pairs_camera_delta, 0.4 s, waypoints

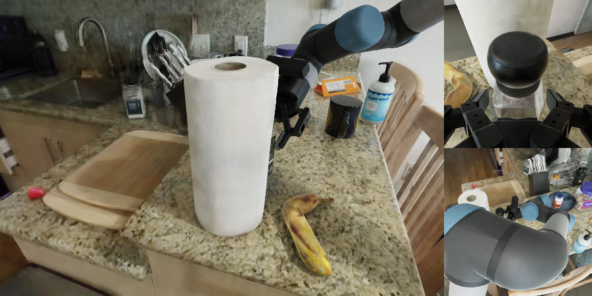R 84 -19 575, -52 83 -22, -75 -33 57, 77. Camera 384, -2 -85 -52

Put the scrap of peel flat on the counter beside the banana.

position x=+9 y=-13 z=+5 rotation rx=+0.3 ry=-0.1 rz=-0.4 grip=+1
